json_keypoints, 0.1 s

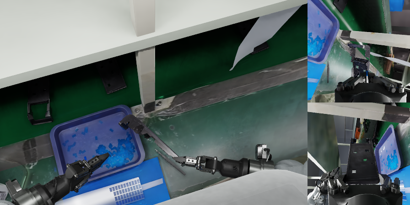R 216 -111 188, 46 88 -13, 1 -15 -99, 77. L 272 72 261, 35 -85 -40, 30 -30 90, 7. Camera 117 -10 1092, 30 -9 -95, -30 -95 0
{"right": {"points": [160.6, -216.6, 204.1, 215.1, -103.8, 236.1, 216.0, -118.5, 140.6]}, "left": {"points": [230.2, 173.4, 309.6, 276.4, 67.9, 273.5, 268.3, 75.9, 249.5]}}

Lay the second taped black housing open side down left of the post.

{"right": {"points": [155.8, -166.7, 205.8, 219.2, -64.3, 242.3, 207.0, -58.1, 168.2]}, "left": {"points": [235.7, 160.7, 303.5, 281.6, 55.3, 267.2, 274.2, 62.3, 245.5]}}
